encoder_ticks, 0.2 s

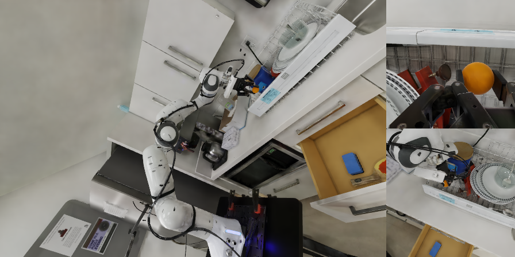R joints -6 48 -6 -68 -9 122 -22, 765 -181 166, 6 -22 -97, -26 94 -22, 40. Camera -13 -764 542, 50 85 -15, 31 -34 -89
1981,2598,1974,1275,1943,3435,1795,40

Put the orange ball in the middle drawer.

1978,2532,1969,1174,1945,3469,1798,40
